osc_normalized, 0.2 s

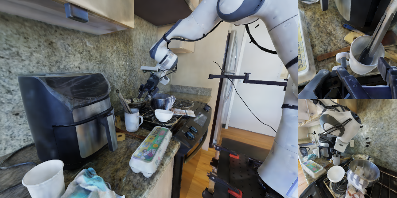R 636 -46 198, 12 70 -70, 99 -16 1, 55. Camera 218 524 385, 53 -81 -26, -84 -55 1

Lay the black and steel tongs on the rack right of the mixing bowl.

[0.073, 0.062, 0.022, 0.084, 0.046, -0.057, -0.23]
